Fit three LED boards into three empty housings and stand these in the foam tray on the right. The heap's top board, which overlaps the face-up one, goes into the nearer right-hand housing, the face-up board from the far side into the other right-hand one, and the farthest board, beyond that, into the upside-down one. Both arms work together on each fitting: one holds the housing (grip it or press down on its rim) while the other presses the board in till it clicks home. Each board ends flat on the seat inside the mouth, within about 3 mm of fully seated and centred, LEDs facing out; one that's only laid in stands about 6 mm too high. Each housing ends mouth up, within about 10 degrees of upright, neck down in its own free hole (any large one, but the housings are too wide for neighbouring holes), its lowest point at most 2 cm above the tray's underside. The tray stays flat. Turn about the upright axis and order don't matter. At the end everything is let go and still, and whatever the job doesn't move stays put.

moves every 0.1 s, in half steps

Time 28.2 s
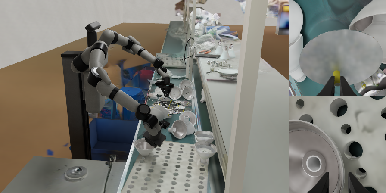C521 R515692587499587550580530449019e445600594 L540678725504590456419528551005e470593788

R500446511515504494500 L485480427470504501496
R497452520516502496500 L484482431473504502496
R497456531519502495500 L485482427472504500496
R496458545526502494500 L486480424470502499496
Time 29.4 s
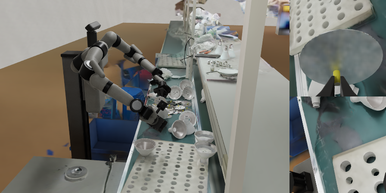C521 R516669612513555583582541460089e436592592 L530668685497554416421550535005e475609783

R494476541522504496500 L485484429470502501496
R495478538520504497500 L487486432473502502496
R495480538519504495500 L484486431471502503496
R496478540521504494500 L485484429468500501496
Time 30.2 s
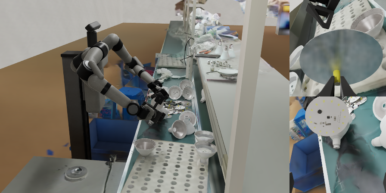C521 R516660629519528594584545470089e434592591 L524663659492520402420558518006e477627771

R496492517510502498500 L489492459483500500496
R496494512507502497500 L494492468485500501496
R497492514510502498500 L497492471485500499496
R496494517510502498500 L494494468487500499496
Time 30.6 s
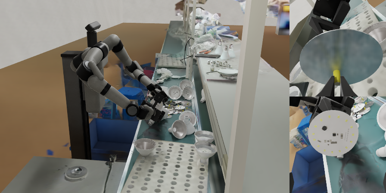C521 R516658632521521595585545471089e434593591 L523662652491510401420558513006e477633766

R496496512508502499500 L491496471489500500496
R498496511506502500500 L497494480489500500496
R498498507 L498494484491500499496
R497498508504500500500 L497498486493498498496
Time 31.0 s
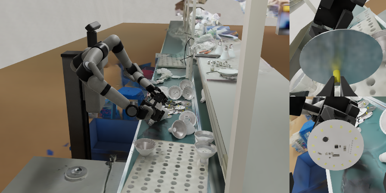C521 R516657634521518596585546472089e433593591 L522662649490505401420559511005e477636762

R498498505506500500500 L498498488493498498496
R498498505 L500498489493500498496
R496496506504500499500 L499496487493500498496
R496496506504502499500 L498496488494500500496
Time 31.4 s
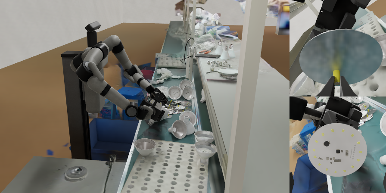C521 R516657635522516596585545473089e433593591 L521661647490502400420559509005e477637760

R496498506 L496498491
hold
hold
hold
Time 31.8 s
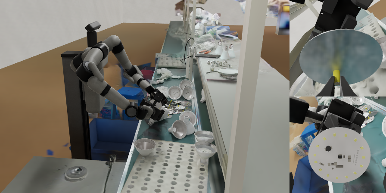C521 R516657636522515596585546473089e433593591 L521661646490501400420559509005e477638759

hold
hold
hold
hold
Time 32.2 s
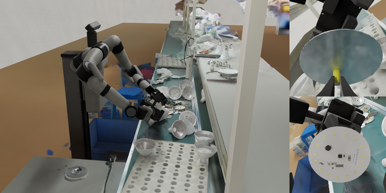C521 R515657636522515596585546473089e433593591 L521661646490501400420559508005e477638759

hold
R507504525500504500500
R514506553499506498500
R512504560
R512504549
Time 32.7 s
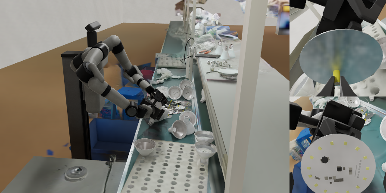C521 R517658643527515595583546469089e434594591 L521661646490500400420559508005e477638759

R508502527500498500482
R502498512498498501482
R501498502498498501490
R501500504498498501495
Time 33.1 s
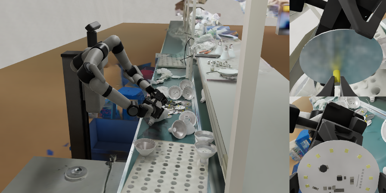C521 R518658645527515595584546470076e434595591 L521661646490500400420559508005e477638759

R501500502500498500495
R501500502498498501495
R501500502500498500505
hold
L500500500500500500521
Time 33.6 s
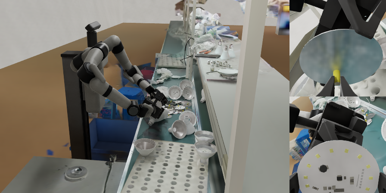C521 R518658645526516595584546470076e434595592 L521661646490500400420559508007e477638759

L500500500500500500521
L498500501500500500516
hold
hold
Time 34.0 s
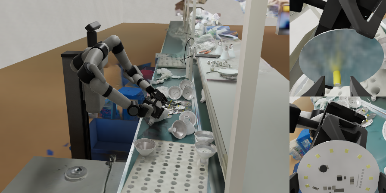C521 R518658646526515596584546470076e434595591 L521661646491500400420559508024e477638759

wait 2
R493492471
R489486444
R489494438484502502500 L483508483516500496500
R491504443471502503500 L468518467530502495500
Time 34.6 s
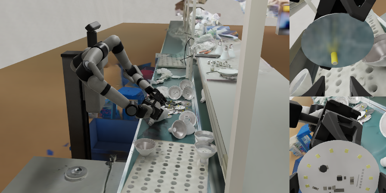C521 R516658637524521595584545469076e433592591 L519663643491507401420559512024e477637760

R489508455465498503500 L460518462536506493500
R488512458463498504500 L470516467536504493500
R487516456463500504500 L468522467536504493500
R487518456464500505500 L464524467534504493500
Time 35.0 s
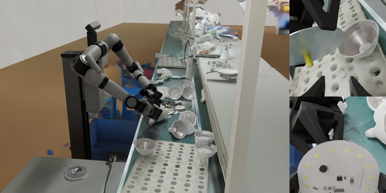C521 R514661629521545587583538460076e430585591 L512668636490532406423557527024e480632760

R485524456462498506500 L466522466532504494500
R486522458464498505500 L462518463532506494500
R486524458464498505500 L465522464532506494500
R486528458463498504500 L465520464530506495500
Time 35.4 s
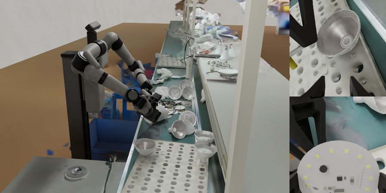C521 R511666620517567572583530453076e429581592 L505673630490552415425552541024e484628754

R486528458463498504500 L466520466530504495500
R486530458464498505500 L466520468530504495500
R488532458464498505500 L466520466528506496500
R486534458463498504500 L468522467528506496500
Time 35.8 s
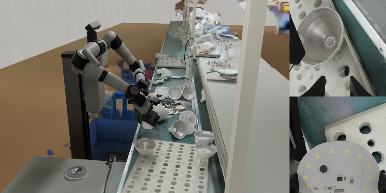C521 R508673611513585552583519448076e428579592 L498678623490569428427545552024e487626744

R487536460463498504500 L470526471528504496500
R487538462465498505500 L470524471528504496500
R490536463467498504500 L473522474525504497500
R491534476473496502500 L479518478520504497500
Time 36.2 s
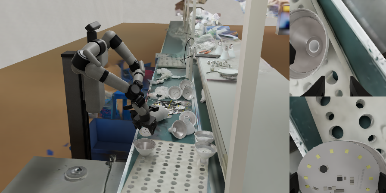C521 R505680602509595529583509445076e429580592 L493683618491580441429537561024e488624733

R493528481479496502500 L483516485518502497500
R496514491488498502500 L491510493510502498500
R496514495490500502500 L492506495508502499500
R495516493489500500500 L492512497510502498500
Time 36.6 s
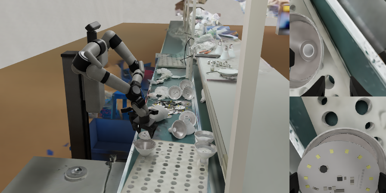C521 R504684598508598519583504445076e430581592 L491685616492584447430533563024e488623728

R495518491489498500500 L492512497510502498500
R495514493492498501500 L492506497508502499500
R496512495492500501500 L496508500508500499500
R494512496494500500500 L496510500506500500500
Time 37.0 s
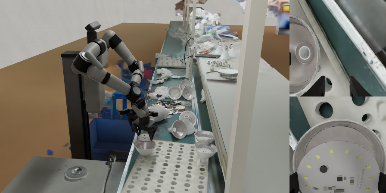C521 R504686596507599513584501445076e430582592 L489686614492586450431532565024e488623724

R495512498494498500500 L496508500506502500500
R495512498494498500500 L496508501506502500500
R496512500494498502500 L494508502506500500500
R496510501 L497508503506500500500
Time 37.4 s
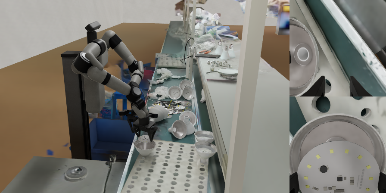C521 R504687595507599509584499446076e431583592 L489687614493587452431531566024e488622723

R497506503 L497506503
R494506502 L500506504
R494506502 L500506504
R494506502 L500504504
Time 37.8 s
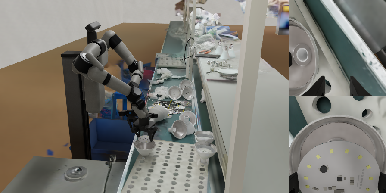C521 R504687595506599509584500446076e431583592 L489687614492588452431530566024e488622722

R496504500 L500504504
L501502502
hold
hold
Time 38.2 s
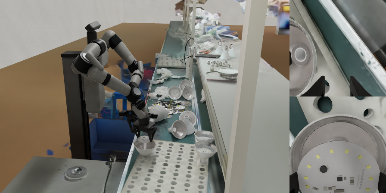C521 R503688595506599509584500446076e431584592 L488687614492588453431529566024e488622722

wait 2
R501516497503502501500
R503534497504500505500
R502538499504500505500
R507528508
